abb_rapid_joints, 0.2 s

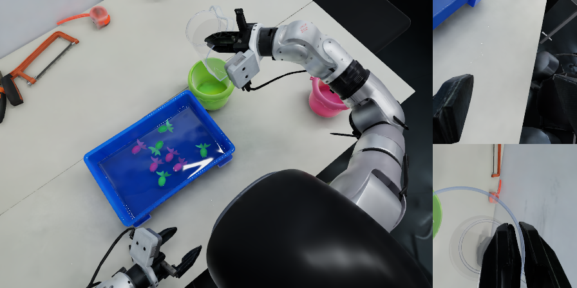R joints -32 -64 1 2 -15 -19 40, 377 -195 249, 80 47 -38, 36 15 92, 8. L joints 5 48 -1 -30 -29 39 -68, 140 88 90, 1 -89 -47, -86 -25 45, 71. Camera 96 39 726, 24 -21 -95, -66 -75 0
T_ROB_R: MoveAbsJ [-32.0,-64.0,0.9,2.0,-15.0,-19.3,40.2], vmax, fine, tool0;
T_ROB_R: g_MoveTo 7.6;
T_ROB_L: MoveAbsJ [5.4,48.3,-0.8,-29.8,-28.6,38.9,-67.7], vmax, fine, tool0;
T_ROB_L: g_MoveTo 70.8;

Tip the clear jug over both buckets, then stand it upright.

T_ROB_R: MoveAbsJ [-28.0,-67.1,-4.2,-4.4,-3.3,-7.9,49.7], vmax, fine, tool0;
T_ROB_R: g_MoveTo 0.0;
T_ROB_L: MoveAbsJ [12.2,51.8,9.3,-36.8,-32.0,48.2,-62.8], vmax, fine, tool0;
T_ROB_L: g_MoveTo 69.7;
